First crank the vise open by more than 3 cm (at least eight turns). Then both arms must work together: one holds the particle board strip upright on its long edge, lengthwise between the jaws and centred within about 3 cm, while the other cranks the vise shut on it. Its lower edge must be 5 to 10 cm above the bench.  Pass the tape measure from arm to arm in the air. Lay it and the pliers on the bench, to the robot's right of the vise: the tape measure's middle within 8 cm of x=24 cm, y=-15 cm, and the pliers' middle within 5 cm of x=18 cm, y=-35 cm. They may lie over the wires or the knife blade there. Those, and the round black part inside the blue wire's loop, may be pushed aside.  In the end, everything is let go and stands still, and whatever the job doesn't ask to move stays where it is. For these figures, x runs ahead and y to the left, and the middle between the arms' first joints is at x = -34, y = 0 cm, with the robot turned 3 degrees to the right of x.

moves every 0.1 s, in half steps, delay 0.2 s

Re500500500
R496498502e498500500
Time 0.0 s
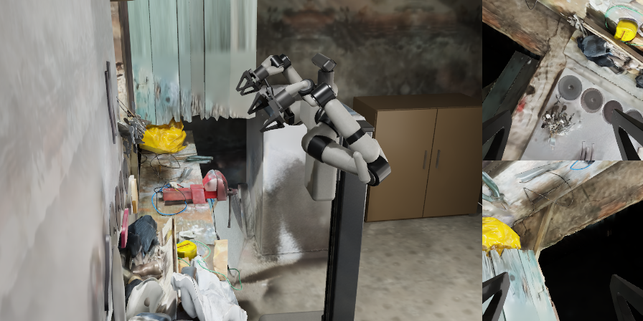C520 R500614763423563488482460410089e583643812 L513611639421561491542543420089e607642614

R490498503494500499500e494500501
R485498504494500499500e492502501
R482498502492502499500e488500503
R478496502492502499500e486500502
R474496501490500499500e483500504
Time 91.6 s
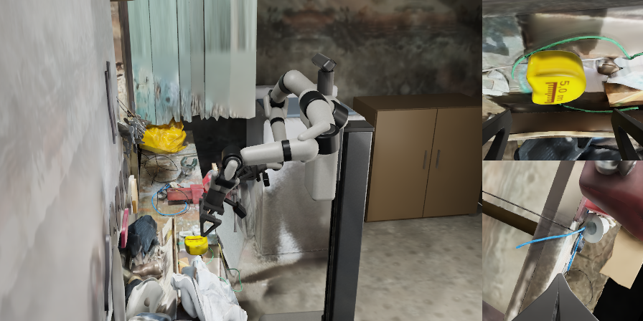C520 R495700719416534459482409462000e541634802 L472686595463593496512500401089e566614605

R487524456499498508500
R487510470499500506500e513540489
R487498487e516522502
R494502501
R495500506
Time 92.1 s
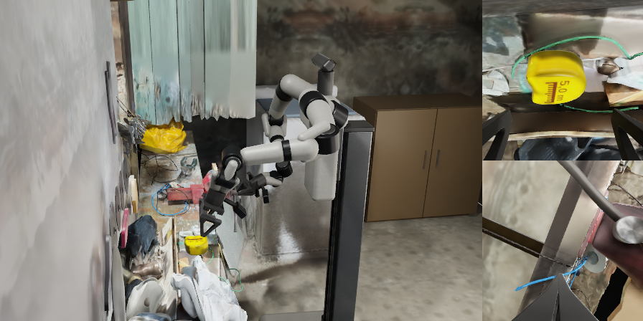C520 R494707709414529458488408462000e540649794 L472686595463593496512500401089e566614605

R494498503
R492498503
R492496503
R494496503
R494496501
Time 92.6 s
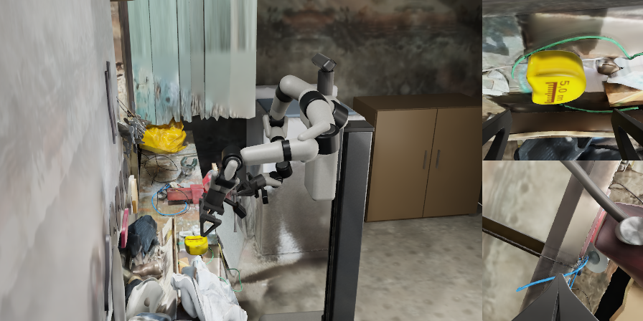C520 R494708709414529458487408462000e541651794 L472686595463593496512500401089e566614605

R496496500
hold
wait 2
R495508491498498500500 L496506502
R490518485498496500500 L492512501
R485530472498492502500 L480530500
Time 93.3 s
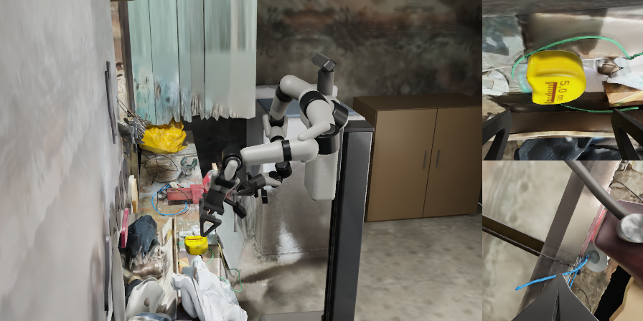C520 R494708709415530457487408462000e541651794 L472686595463593496512500401089e565615605

R487534456496490502500e514544479 L472544501
R492532445494490503500e521554476 L475550503502498500495
R502532442496492504500 L479540506504500500495
R512526443496492504500 L486530498
R508510445493494505500 L490526497
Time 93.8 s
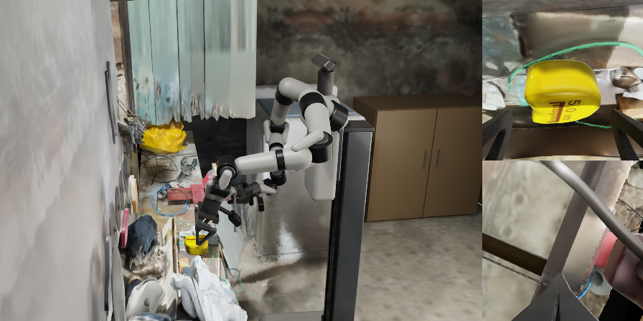C520 R490715701417526451492407463000e542657791 L468695597464593496511500401086e561621607

R505502452493496505500e519536476 L492522499
R507500458495496506500e524534481 L494518497
R512502465498498504500 L494510497
R512500467498498504500 L494506495
R507488458495498506500 L496502496
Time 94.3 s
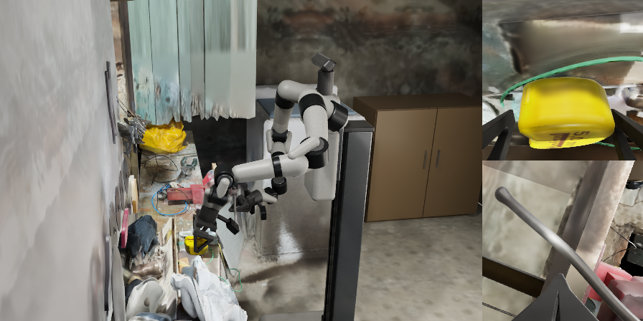C520 R491717689418521446498406467000e545666784 L467702597464593496511500401084e559626608

R509482451495498508500 L496500496
R511462439493500509500e512528465 L496498496
R511446435493502511500e510526461 L496496496
R513460451491500505500 L496496496
R507452458491502507500 L496496496
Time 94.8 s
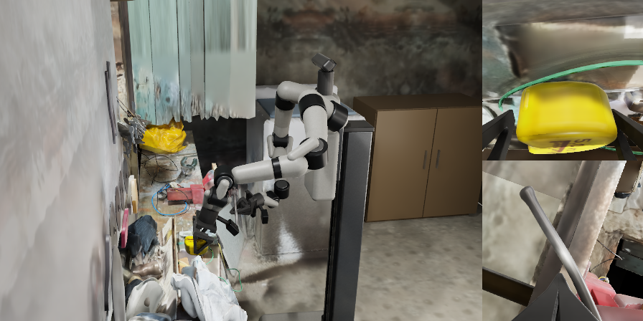C520 R492714681417516446504406467000e546670778 L467702597464593496511500401084e559627608

R509440457493506511500 L498498496
R509416457492506513500
R506408464493506511500
R501422476491504511500
R495416489491506511500
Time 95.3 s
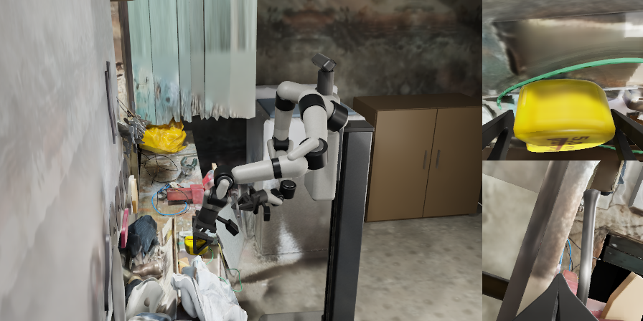C520 R494704674414512451505405469000e545672772 L466702597463593497511501401084e558627608

R496410504495508508500
R491408509493508509500
R488418521493508509500e490484517
R483424540497510508500e494482532
R481428548497512506500
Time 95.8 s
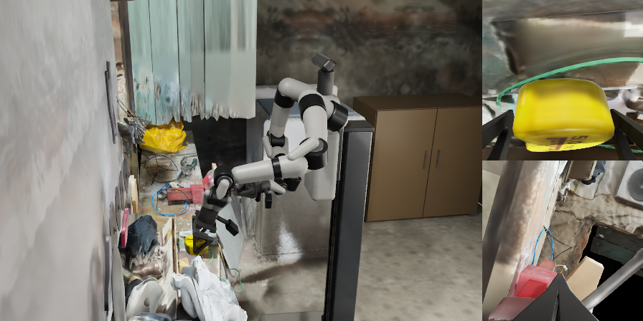C520 R495689674411510455505405470000e540668772 L466702597463593497511501401084e558627608

R477444558500512504500
R476452568500512502500
R479456564500510504500
R478474570502510502500e514472554
R477490576502508498500e524472559
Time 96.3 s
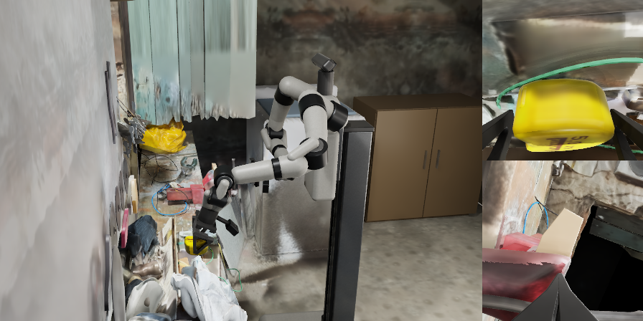C520 R493679686408512462501405468000e539662781 L466702597463593497511501401084e558627608

R478500574502508496500
R481512564504508496500
R483516548504506498500
R485518541504504498500
R488516535502504496500e521494525
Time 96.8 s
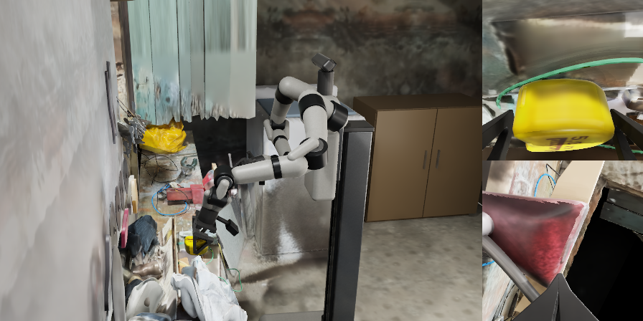C520 R491678700408516465496406466000e542655792 L466702597463593497511501401084e558627608

R489512527e520498518
R494514521
R496516518502502498500
R496516518
R494516517
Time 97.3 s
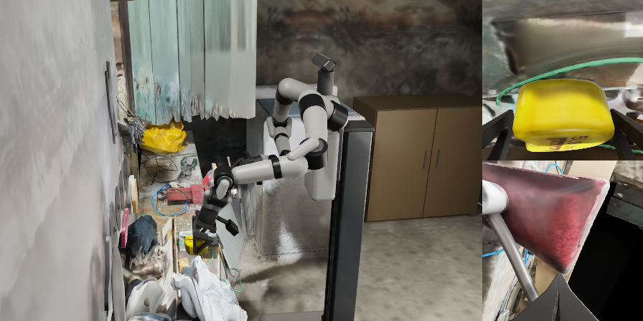C520 R489681705408518466495406466000e546653797 L466702597463593497511501401084e558627608

R496516518502502496500
R496516518
R496514514
R497508510
R497508508
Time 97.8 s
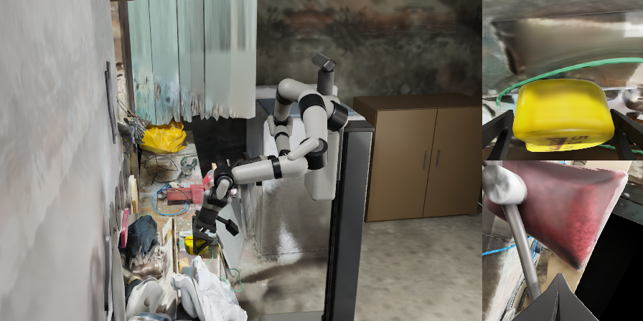C520 R488683707408520466493407465000e547652798 L466702597463593497511501401084e558627608

R497508508
R497506508
R497506508
R497506506
R498504504
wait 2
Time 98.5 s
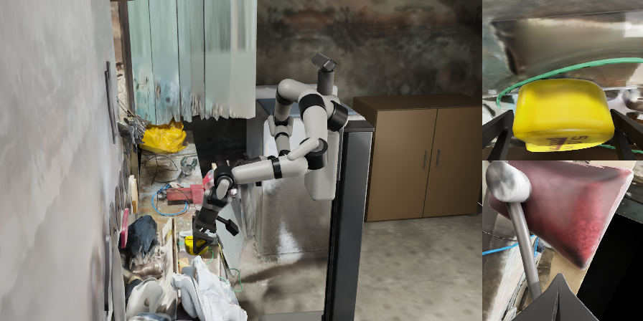C520 R488684708408520467493407464000e547652799 L466702597463593497511501401084e558627608

hold
R500498500 L500500500500500500460
R500494498 L500500500500500500460
R500492496 L500500500500500500460
R503490492 L500500500500500500460
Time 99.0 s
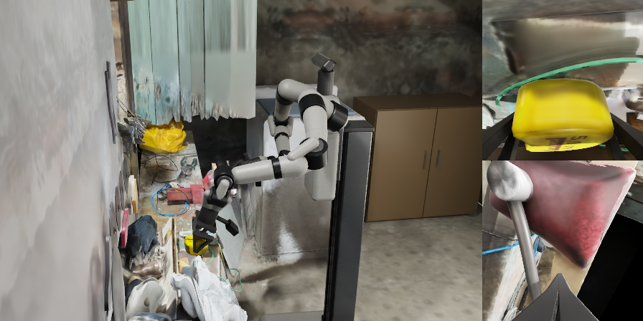C520 R488684708408520467492407464000e547652798 L466702597463593496511501401068e558627608

R503486488498500504500 L500500500500500500460
R502482486 L500500500500500500460
R506484481
R508480479498498502500
R507478477498498504500
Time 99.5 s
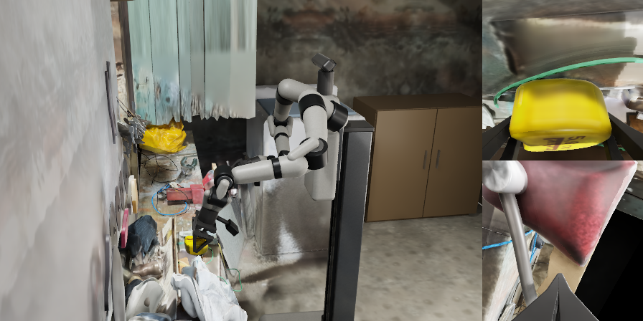C520 R487683708407519469493407464000e546653798 L466702597463593496511501401066e558627608

R507478475498498504500
R507480475498498504500
R509482475496496504500
R508488483
R507492489
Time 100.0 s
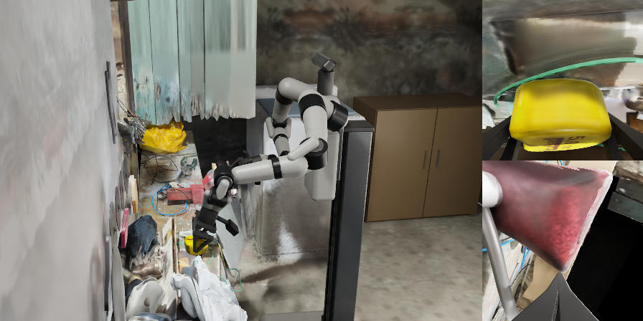C520 R488679705406517469495407465000e544654795 L466702597463593496511501401066e558627608

R507494491
R507494491
R507494491
R503494492
R501494494
R500496496
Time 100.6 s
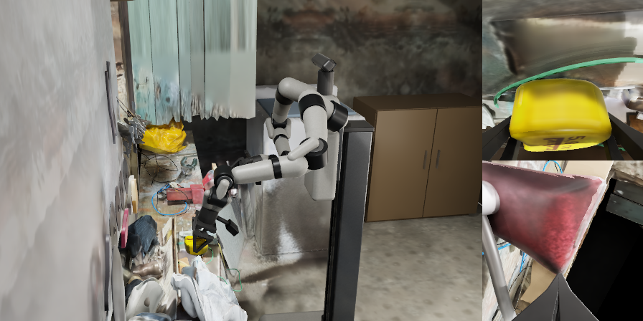C520 R488679704407517468495406465000e544654795 L466702597463593496511501401066e558627608

hold
hold
hold
R508494503 L500492500
R516490504498500498500 L502484500
R525478513493498493514 L502464502
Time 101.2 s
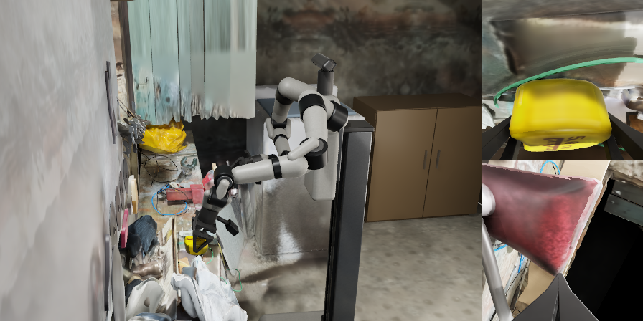C520 R489678703407516468496406466000e544654795 L466702597463593496511501401066e559626608

R532468522491496491505 L504448498
R514466534479490475510 L498430504
R492468539466482462505 L495424508
R477462548460482461516 L491410543518502502490
R468454551458480459512e500268540 L488396575538504500490
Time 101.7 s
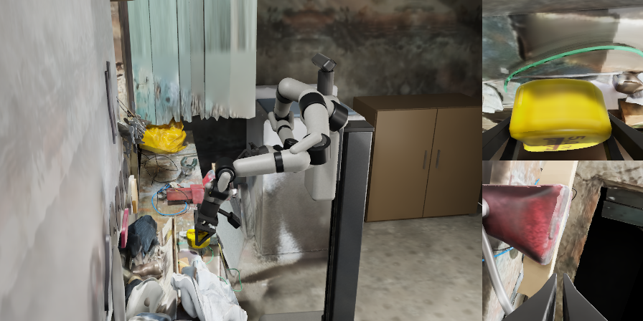C520 R495671705412523458485403479008e548644802 L468694597465593497512502401066e560622607

R464434554447480452517e544288541 L481392595548506501490
R453418561441484451512e571322534 L479398602548504503490
R443422558446488458518e564378519 L483424613552506500490
R451456545460488461513 L485438613555506498490
R460482520462482458517 L487456619559506498490
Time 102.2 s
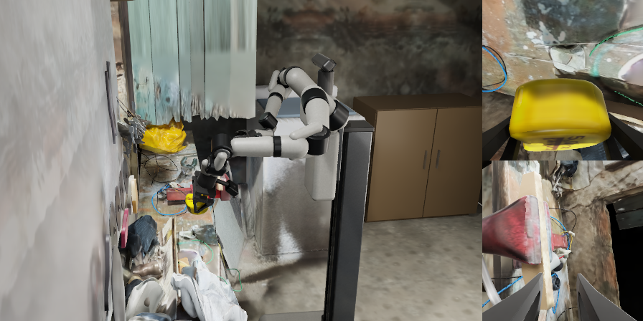C520 R488659714436529429449415511035e551607811 L465670620465587535509540409066e558616608

R461478508460480461512 L488462627563508499490
R458490499460480459517 L487466633564508499490
R457494487458480457512 L487470633565508497490
R454494475456480459516 L487472635565508497490
R453496471456478459511 L489476636565508497490
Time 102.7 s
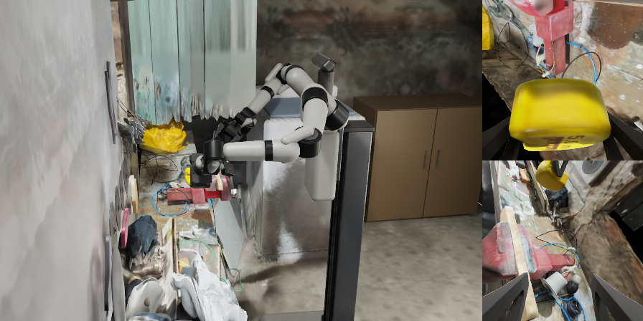C520 R479655716458522412421444524058e551604811 L463662647469561573507578438066e552620611

R451498466456478459516 L489472636567508497490
R451496466456480459512 L491472636567508497490
R459496469462482464514 L493472622559508498490
R463498474465484470509 L494476606551506498490e480590550
R474498483476490479507 L496478572536504498490e489576541
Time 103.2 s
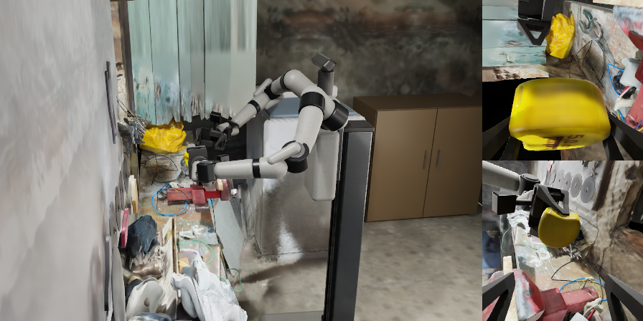C520 R465654709481495402403489520083e539621807 L459657682475510596508599492066e545636619

R483502490485494486500 L501484548524504499490
R494498495494496495500 L504488523510504501490
R492498503 L499482506
L498484502
L500486502
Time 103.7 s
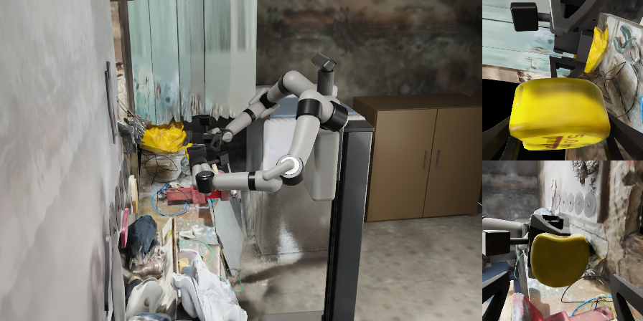C520 R462653706485486402401501515089e535629803 L459656692477493597510599509066e543647625

R496498502 L502486504
R496500502 L500488502
R498500502 L500492500
L500494500
hold
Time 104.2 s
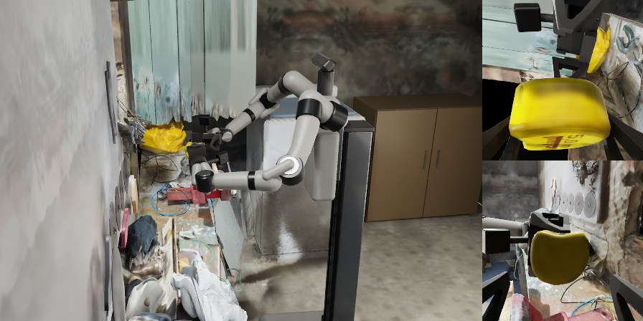C520 R461653706485486402401501515089e534629803 L459655692477493597510599510066e543647625

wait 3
R499502494
R500504486
R498504464
R496508447500500502500
R496502443
R496496447
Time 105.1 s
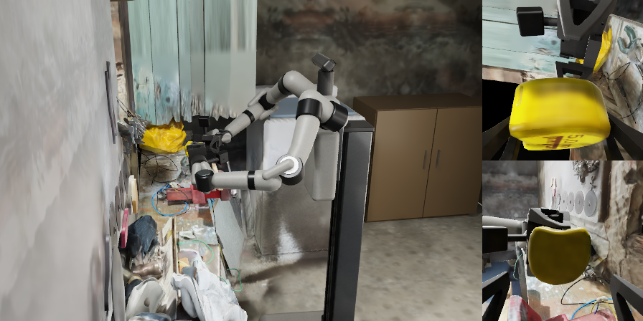C520 R461654702485486402401501515089e533631801 L459654692477492597509599510066e543647625

R495494457
R496492463
R497492475
R498494484
R497498492
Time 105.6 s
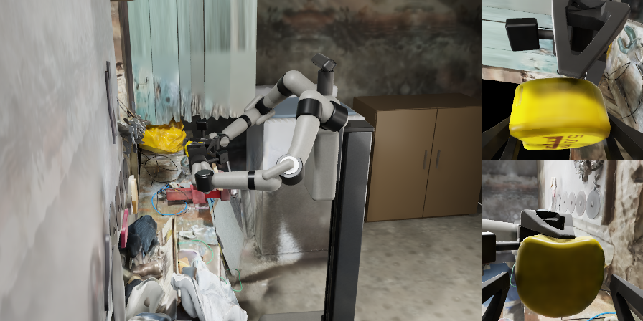C520 R460654692486485402401501514089e529635796 L459654692477492597509599510066e543647625

R499498494
R500498496500500502460
R500498498500500502460
R500498498500500502460
R500500498500500500460
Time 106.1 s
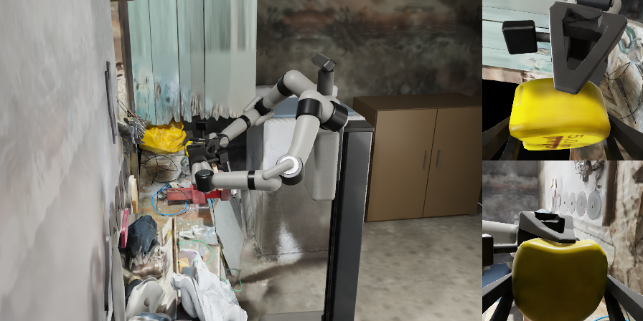C520 R460654690486485402401501514074e528636795 L458654692477492597509599510066e543647625

R500500498502500500460
R500498498500500500460
hold
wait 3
L502502502500500500525
L502502502500500500525
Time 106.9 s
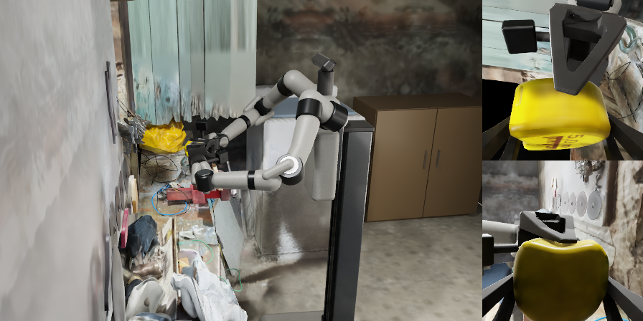C520 R460654690486485402401501514072e528636795 L458654692477492597509599510066e543647625

L502502502500500500522
L500502500500500500505
hold
hold
L500504500
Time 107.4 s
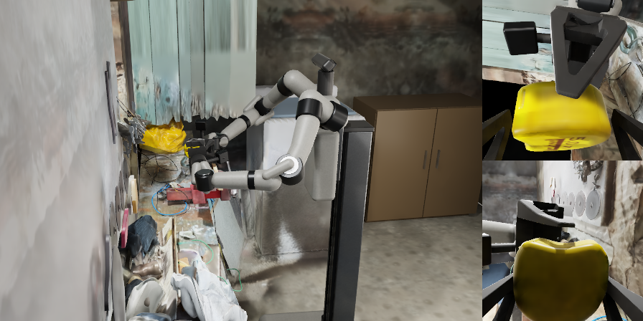C520 R459654691485485402401501515072e528636795 L458653693478492597509599510089e543647625

L503504488
L504502478
R503502512 L509504453
R503504527 L516508429
R503516549512502497490 L513516423e520510486
R496528570521504494490 L514518429e517514492
R480538570544506489490 L511518455
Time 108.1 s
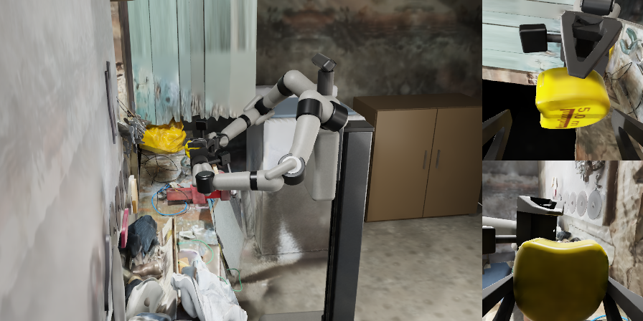C520 R460654693486486402401500514072e529634796 L461652684479491597507599511089e544646623

R473544559562508485490 L507512473
R468534555568508487490 L502508484
R464530552566508487490 L499504490
R464534552566508487490 L501506494
R464540552568508487490 L500506496
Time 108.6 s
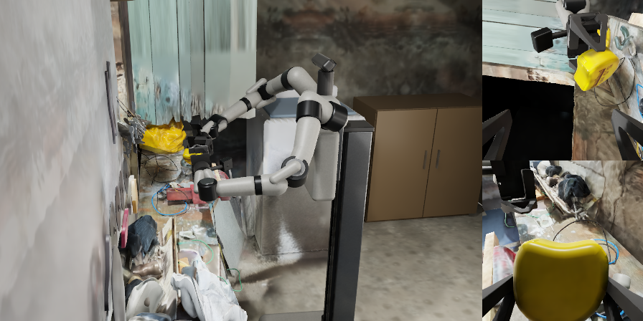C520 R455666708482534408402505521072e531618801 L463654676479491597508599511089e546648622

R469544545566508485490 L500506496
R470538537564506485490 L500506496
R473542527556504486490 L500504496
R478550520547504489490 L498502496
R487568509537502490490
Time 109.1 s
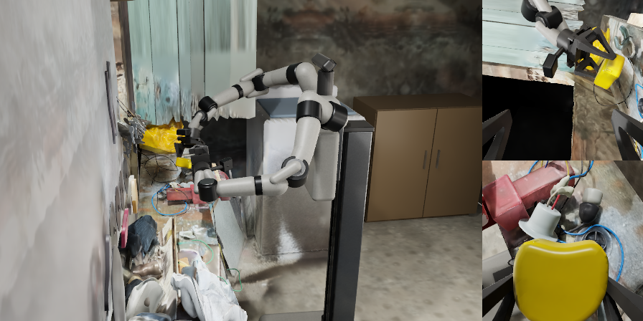C520 R446678722484582446405503532072e524608792 L463654675478491597508599511089e546648622

R492578501529502491490
R496574496523502492490
R500570496519502492490
R502552498511500495490
R504534498
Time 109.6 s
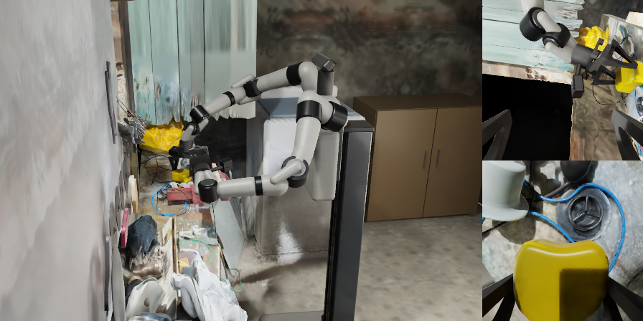C520 R442694724488595472406499535072e515611778 L463655675478491597509599511089e546648622

R504520502
R501514506
R499510506
R502508504
R502508504
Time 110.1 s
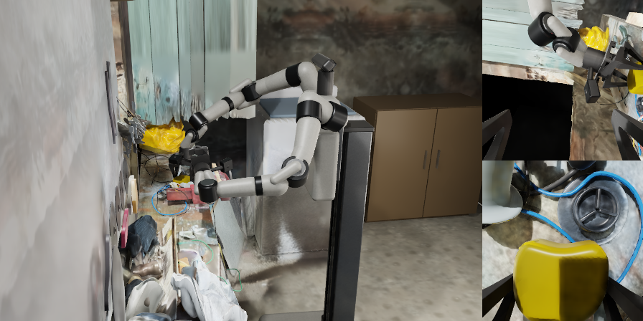C520 R442700724490596475406500535072e514614775 L463655675478491597509599511089e546648622

R502506504
R502506504
R500504504
R500504504
R502504504
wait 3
R502502498500500500518
R502502500500500500518
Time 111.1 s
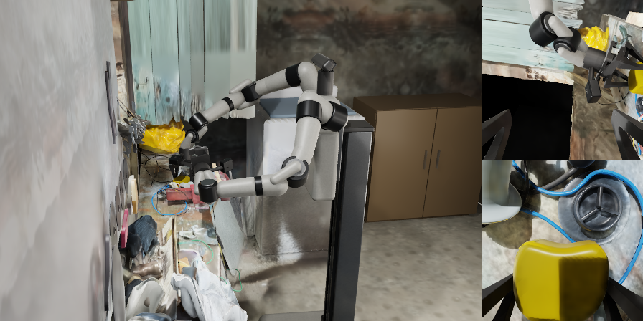C520 R442700724490596475406500535072e514615775 L463655675478491597509599511089e546648622

R500502500500500500516
R498496500
R498494500
R498496500
R498498496
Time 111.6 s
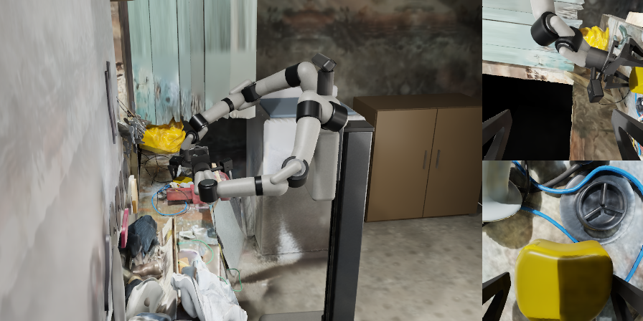C520 R443701724491597475406500535087e514615775 L463655675478491597509599511089e546648622

R500490500
R502484504
R501462508
R504448517
R509428525
R517420530
R519422532
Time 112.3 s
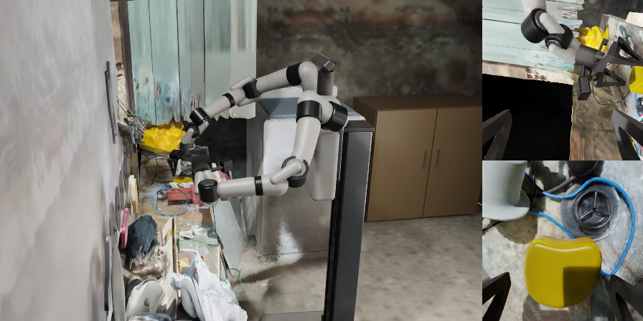C520 R443693724490596475406499534087e515611777 L463655675478491597509599511089e546648622

R519428532
R517452524
R512470517
R509490509
R508500505
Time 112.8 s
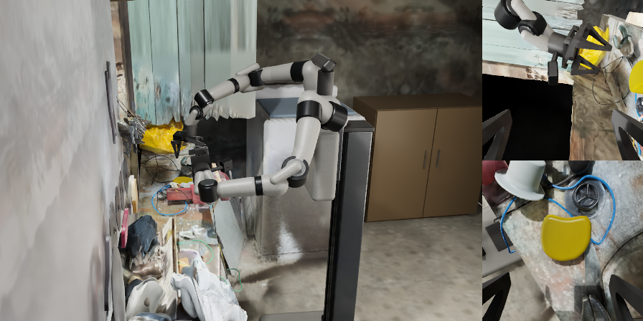C520 R446676730489596475406498534087e520600783 L463655675478491597509599511089e546648622

R506502503
R506504503
R506502503
R504502502
hold
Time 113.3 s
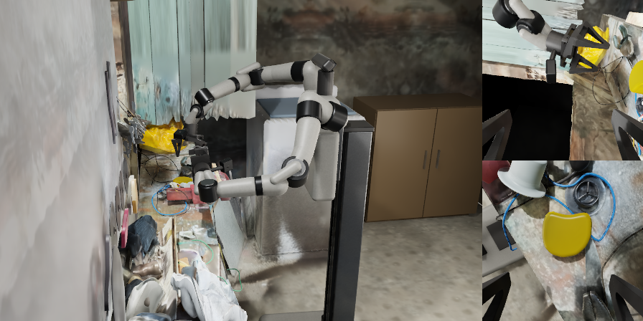C520 R447676730489596475406499534087e521599784 L463655675478491597509599511089e546648622

hold
hold
hold
hold
hold
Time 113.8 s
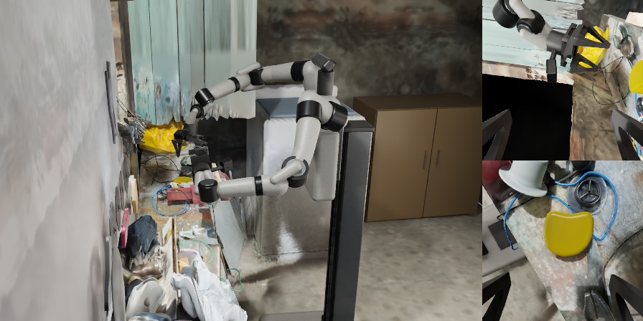C520 R447676731490596475406499534087e521599784 L463655675478491597509599511089e546648622

hold
hold
hold
hold
hold
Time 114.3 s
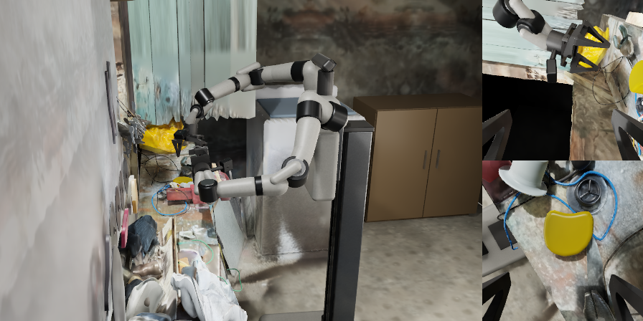C520 R447676731490596475406499534087e521599784 L463655675478491597509599511089e546648622

hold
hold
hold
hold
hold
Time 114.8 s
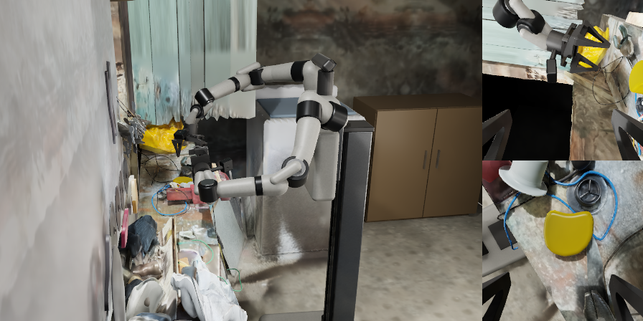C520 R447676731490596475406499534087e521599784 L463655675478491597509599511089e546648622

done
